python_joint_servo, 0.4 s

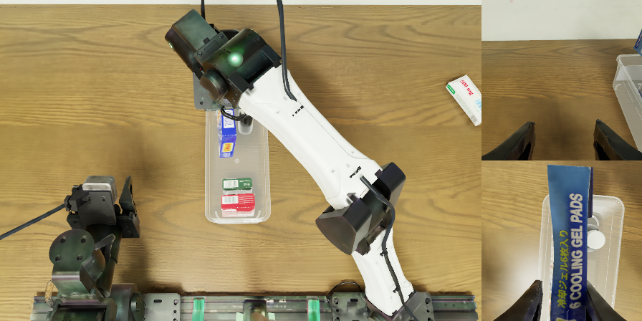R joints 44 128 140 -83 13 36, 380 61 234, 37 5 -93, 7 -100 -3, 28. L joints 0 8 20 -31 0 0, 217 249 212, 95 0 -32, 0 -100 0, 40. Camera 30 35 893, 32 -1 -95, 0 -100 1
right.servo_j([0.770, 2.230, 2.441, -1.448, 0.222, 0.636])
right.gripper.move(0.028)
left.servo_j([-0.008, 0.134, 0.355, -0.540, 0.007, -0.007])
left.gripper.move(0.040)

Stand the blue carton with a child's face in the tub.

right.servo_j([0.811, 2.200, 2.371, -1.399, 0.306, 0.712])
right.gripper.move(0.025)
left.servo_j([-0.007, 0.134, 0.355, -0.540, 0.008, -0.007])
